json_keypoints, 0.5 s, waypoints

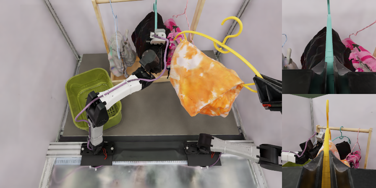R 85 -322 591, 63 55 55, 67 -74 -3, 10. L 444 -41 449, 96 -5 27, -6 -100 0, 8. Camera -175 11 973, 49 3 -87, 0 -100 -4
{"right": {"points": [9.2, -387.4, 525.6, 75.4, -310.7, 591.6, 95.1, -332.7, 590.7]}, "left": {"points": [328.9, -34.5, 416.7, 443.6, -55.2, 448.6, 445.2, -26.8, 448.7]}}

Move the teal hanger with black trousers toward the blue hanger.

{"right": {"points": [9.1, -387.3, 525.7, 78.6, -314.2, 591.5, 92.0, -329.1, 590.8]}, "left": {"points": [331.5, 4.4, 420.7, 446.8, -9.1, 452.7, 447.3, 10.9, 453.2]}}
